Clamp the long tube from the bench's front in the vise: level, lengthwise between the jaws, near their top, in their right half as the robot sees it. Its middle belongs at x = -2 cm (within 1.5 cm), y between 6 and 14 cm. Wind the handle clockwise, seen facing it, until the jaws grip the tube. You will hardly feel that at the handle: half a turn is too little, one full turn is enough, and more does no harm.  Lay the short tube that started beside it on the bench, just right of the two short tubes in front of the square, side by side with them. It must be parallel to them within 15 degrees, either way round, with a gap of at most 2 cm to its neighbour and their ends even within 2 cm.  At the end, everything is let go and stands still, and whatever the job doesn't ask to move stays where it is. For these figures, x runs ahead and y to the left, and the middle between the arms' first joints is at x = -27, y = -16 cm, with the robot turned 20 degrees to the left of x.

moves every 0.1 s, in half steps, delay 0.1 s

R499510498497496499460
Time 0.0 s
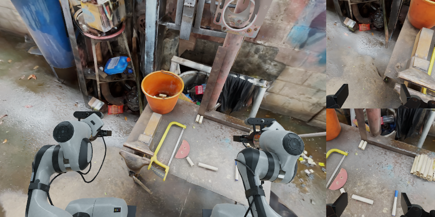C555 R604717357501588548600500497090e581677207 L423723364503589545600498498090e433676214

R497522497497490497460
R494548496494480494460
R491568493491470493476
R487596492486456490490
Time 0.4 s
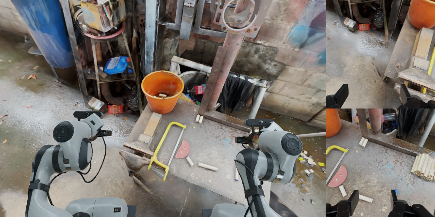C555 R603721356500589546600499501053e581676207 L423723364503589545600498498090e433676214

R485616493484446486500
R483632495482438485500
R482642496481436483500
R482644496481434483500
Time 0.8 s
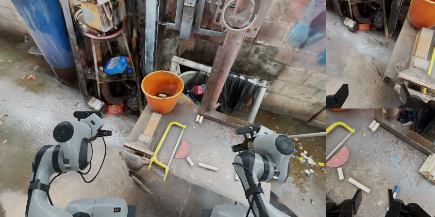C555 R600741353494593536595494531048e588673210 L423723364503589545600498498090e433676214

R483644495479434484500
R483644495479434484500
R485644495479434482500
R485646495479434482500
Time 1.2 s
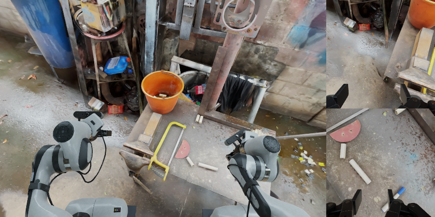C555 R597762351492597523579492560048e595665221 L423723364503589545600498498090e433676214

R485648495479434482500
R487646494479434482500
R489644493477436483500
R494630496479442484500
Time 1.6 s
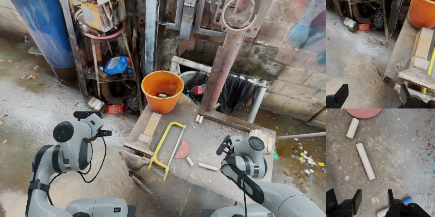C555 R595780349493599512559494581048e598656237 L423723364503589545600498498090e433676214

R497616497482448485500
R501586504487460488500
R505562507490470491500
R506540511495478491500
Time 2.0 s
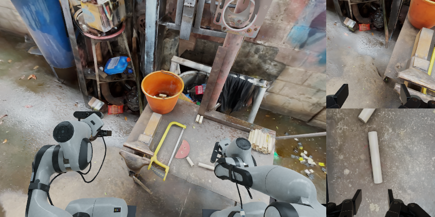C555 R592797346497600502538499592048e597649260 L423723364503589545600498498090e433676214

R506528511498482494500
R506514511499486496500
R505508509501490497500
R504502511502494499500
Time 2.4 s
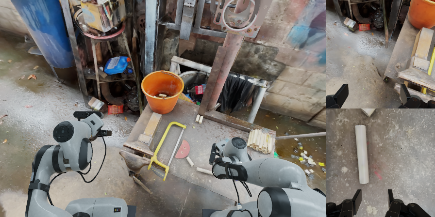C555 R593801346500600499532501595048e595648268 L423723364503589545600498498090e433676214

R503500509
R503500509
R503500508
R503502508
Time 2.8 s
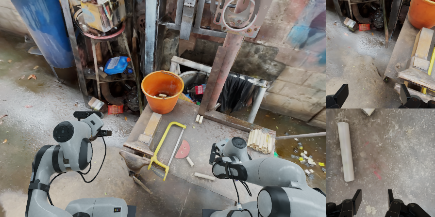C555 R593801347500600499531501595048e595648269 L423723364503589545600498498090e433676214

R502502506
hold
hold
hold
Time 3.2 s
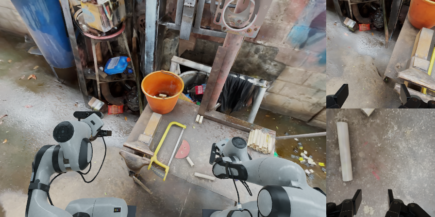C555 R593801348500600500530500596048e596648269 L423723364503589545600498498090e433676214

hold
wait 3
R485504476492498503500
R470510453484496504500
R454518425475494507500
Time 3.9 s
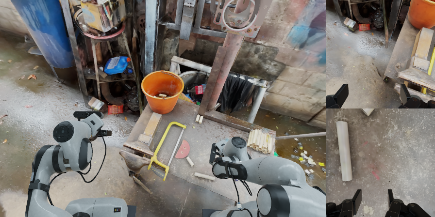C555 R593802347500600499529501596048e596648270 L423723364503589545600498498090e433676214

R443522408467494510500
R449532418474496511500
R461538438480500509500
R476544456488502507500
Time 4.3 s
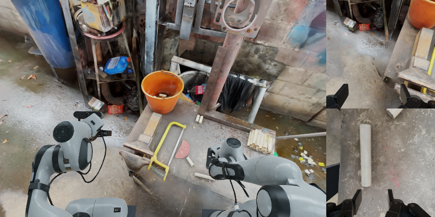C555 R587805338499599487524513596048e595649272 L423723364503589545600498498090e433676214

R484548467491504505500
R488548479495504504500
R491548480
R492534484
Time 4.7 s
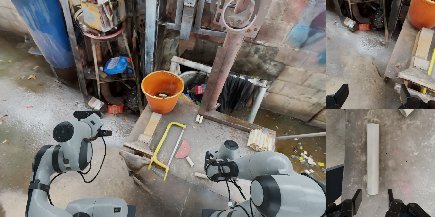C555 R585812334497599484524517596048e592649280 L423723364503589545600498498090e433676214

R493522486
R492510490
R491502493499504504500
R490498495500504506500
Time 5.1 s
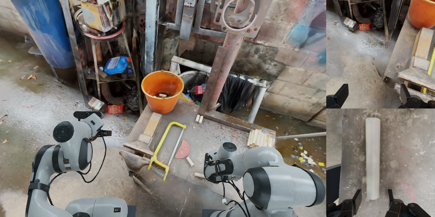C555 R585815333498598483523517596048e589649285 L423723364503589545600498498090e433676214

R490498495500504506500
R490498495501504504500
R492498495
R494498494
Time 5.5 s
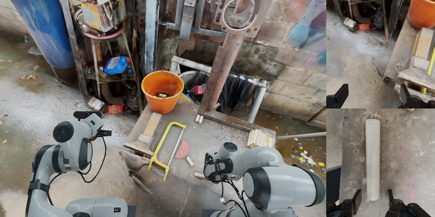C555 R585815333497598483524518595048e589650285 L423723364503589545600498498090e433676214

R494498494
R494498496
R495496498
R495496498
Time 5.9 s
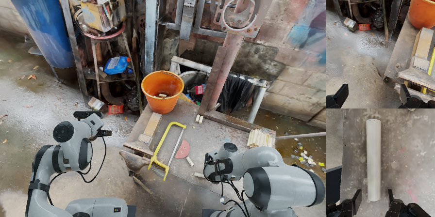C555 R585815332496598483524518595048e589649285 L423723364503589545600498498090e433676214

R496496499
R496496499
R496496501
R496496501
R496496501
hold
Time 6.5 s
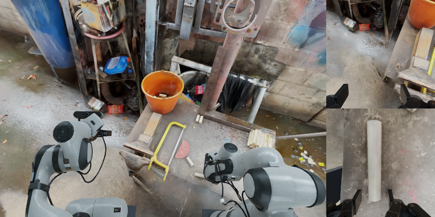C555 R584815332496599483524517595048e590649284 L423723364503589545600498498090e433676214

hold
hold
hold
hold
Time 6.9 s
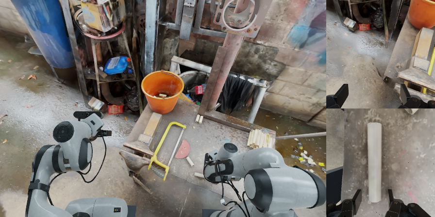C555 R584814332496599484525517595048e590649284 L423723364503589545600498498090e433676214

hold
R502500499498500501460 L497510497500502494465
R504500499498500501460 L495518491497504486465
R504500499498500501460 L488536483496508472466
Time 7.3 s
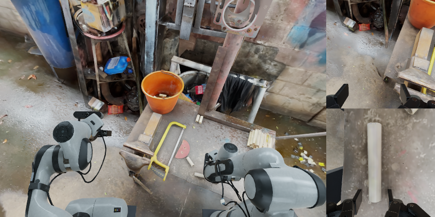C555 R584814332496599484525517595039e590649284 L422723363503589545600497499081e433676214

R502500499498500501468 L486548478494514460483
R502500499498500501479 L485564471494520447500
R502500499498500501479 L488572468493522439500
R502478499498500501479 L490576467491524435500
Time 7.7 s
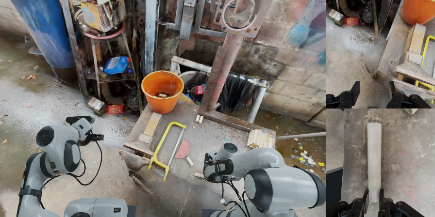C555 R584814332496599484525517595021e590649283 L418731360522588541598479494055e428676214

R502456499 L488576468491524433500
R499414504502500499490 L487578471489522434500
R497378510508500497490 L484580472487520435500
R466354519512502498490 L479584476481518437500
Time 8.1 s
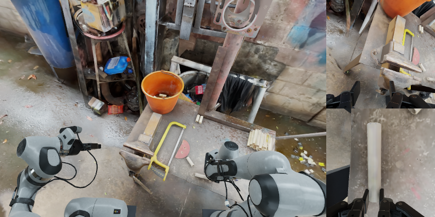C555 R584808331496598479525521594021e594649272 L416746352558574533581443485055e415675219

R438344522518504498490 L475592477476516439500
R403360526519504495490 L475606479469512443500
R382382528521504493490 L474620480462510448500
R362402529517504494490 L481630481456506454500
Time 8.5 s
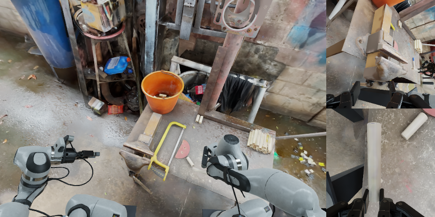C555 R575789333495599485527515595021e601652251 L414759347579556524559420488055e402670230

R393438522511504494490 L481596490465506472500
R390442525507504495490 L487594492464504477500
R428464519503504497490 L490556497475502484500
R407454525505504496490 L498576494465498481500
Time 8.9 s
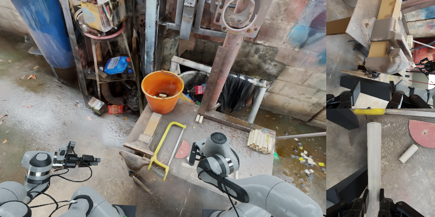C555 R556777336497600493529508595021e604654244 L413778344589544511544410505055e386668254

R385444529507506495490 L505598492456494478500
R355438533506506494490 L512624491444490475500
R337438537506506494490 L518640496438490476500
R326456542504504492490 L525648504438488476500
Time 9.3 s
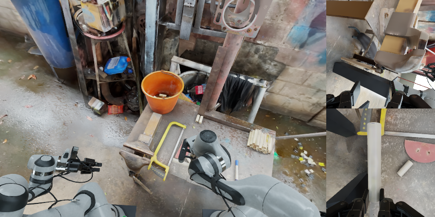C555 R543768338497600498532503595021e603653246 L413792341591540505538411526055e377673264

R319474546502504493490 L529654509437488474500
R320500548497504492490 L538658510437486474500
R318518549494504494490 L543660508438486476500
R334532547494502496490 L559658504436486481500
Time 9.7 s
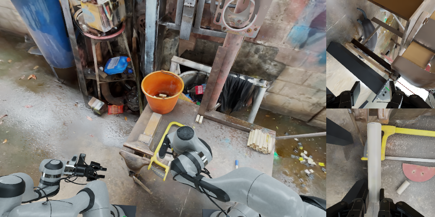C555 R520760342499600503533498594021e595650255 L416813339595532498528422556055e363690274

R349538546495502498490 L570654500434488483500
R376536540 L590644495435490490500
R400532536 L605638490434492494500
R431524527 L624626485434496498500e488632560
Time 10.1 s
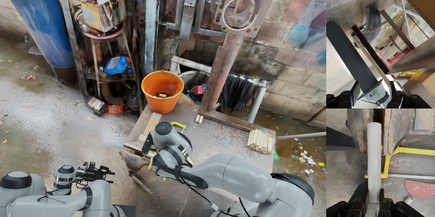C555 R502762346500600500533500594021e583648269 L427834337597524496517443581055e355711284

R452520521 L636616483435496502500e496626561
R467518516 L644608482437496503500
R473516514 L648606481440496505500
R474516511 L649602476442498504500
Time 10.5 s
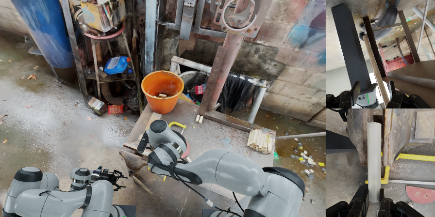C555 R498763347500600499534501594021e579648273 L446850334597523491516473595055e355727294

R474518511 L648600479443498506500e537624578
R477518513 L635584485455496504500e539612567
R483516511 L626570489465496502500
R491510510 L608552493478494499500
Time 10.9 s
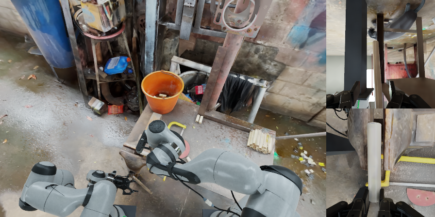C555 R495765348499600499534501594021e577649275 L469864329596523483517501599055e359743305

R499504509 L593538492487494500500
R505498507 L575528496492494501500
R508494504 L565522498494494500500
R510494503 L545514501496496499500
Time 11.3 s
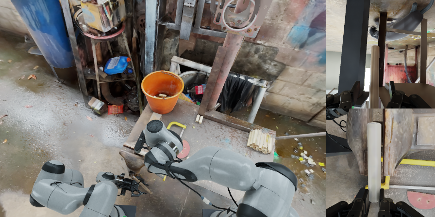C555 R493766348500600499534501594021e576649277 L480868327596522483517505598055e363751309

R509494501 L529510504e514516516
R508496499 L517506507e509508514
R506496498 L513506506
R505496496 L510504505
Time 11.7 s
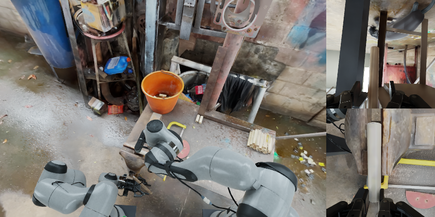C555 R494766349500600500534500594021e576649277 L483869327596522483516506599055e364754310

R505496496 L512502504
R504496494 L510502505
R504496494 L510502505
R504498494 L508502504
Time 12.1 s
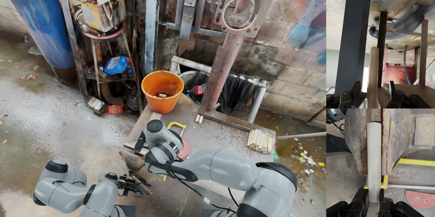C555 R494765349500600500534500594021e576649276 L484870327596522483515507599055e364754311

R507500495 L507500502
R507502495 L503500501
R505502496 L501500502
hold
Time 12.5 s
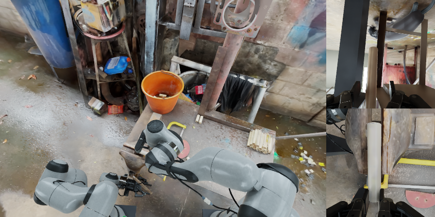C555 R494765349500600500534500594021e576649276 L485870327596522483515507599055e365754312

hold
hold
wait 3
R492506503 L497498497500498500460
R485510505 L494496494499500498460
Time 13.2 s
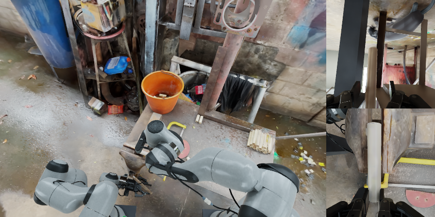C555 R495765348500600500534500594021e577649276 L485870328596522484515507599054e365754311

R483520506 L494496494499500498460
R481530507 L494496494499500498464
R480542509 L496496499500498500479e502488512
R481550511 L494496502500498500483e504486518
